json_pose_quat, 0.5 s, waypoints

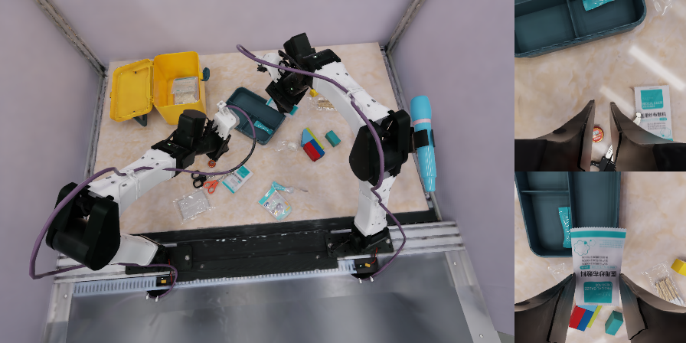R 447 -119 123, 32 38 -87, 78 -63 1, 55. L 332 84 80, 46 -58 -67, -79 -61 -1, 18. Camera -36 -3 840, 34 -1 -94, -8 -100 -2
{"right": {"position": [0.447, -0.119, 0.123], "rotation": [0.108, -0.873, -0.416, -0.232], "gripper": 0.055}, "left": {"position": [0.332, 0.084, 0.080], "rotation": [0.174, 0.820, -0.404, 0.367], "gripper": 0.018}}

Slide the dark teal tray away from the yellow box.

{"right": {"position": [0.480, -0.076, 0.088], "rotation": [0.111, -0.871, -0.422, -0.223], "gripper": 0.014}, "left": {"position": [0.257, 0.136, 0.074], "rotation": [0.191, 0.798, -0.474, 0.319]}}
